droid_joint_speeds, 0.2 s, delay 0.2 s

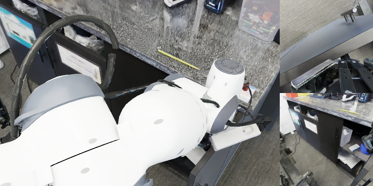R joints -52 49 37 -97 -42 132 -58, 616 -226 -57, -5 -5 -100, -88 47 2, 0. Camera 109 -378 822, 48 40 -78, 64 -77 0

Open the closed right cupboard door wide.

[-0.01, 0.00, 0.01, 0.00, -0.02, -0.01, 0.01, 0.99]
